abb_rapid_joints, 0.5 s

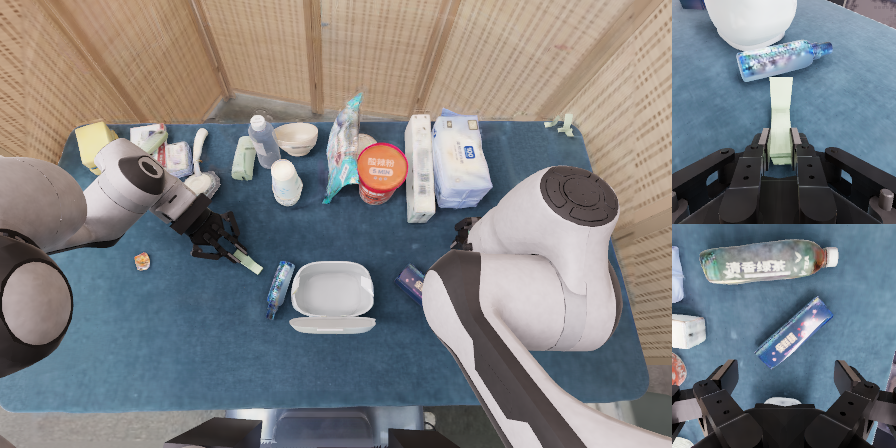R joints -1 -17 5 -151 2 134 39, 406 -230 209, 0 0 -100, -99 -13 0, 85. L joints 18 40 -5 -110 -32 106 111, 466 227 23, -42 -67 -61, -84 54 0, 17. Camera 253 -11 839, 34 1 -94, 6 -100 1
T_ROB_R: MoveAbsJ [-1.4,-17.0,4.7,-151.2,1.6,134.1,39.1], vmax, fine, tool0;
T_ROB_R: g_MoveTo 84.8;
T_ROB_L: MoveAbsJ [18.5,40.4,-5.5,-109.7,-31.7,105.6,111.4], vmax, fine, tool0;
T_ROB_L: g_MoveTo 16.9;

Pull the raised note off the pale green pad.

T_ROB_R: MoveAbsJ [2.3,-15.5,7.8,-148.7,2.2,132.7,35.0], vmax, fine, tool0;
T_ROB_R: g_MoveTo 32.2;
T_ROB_L: MoveAbsJ [18.5,40.2,-5.4,-110.0,-31.7,105.8,111.4], vmax, fine, tool0;
T_ROB_L: g_MoveTo 0.3;
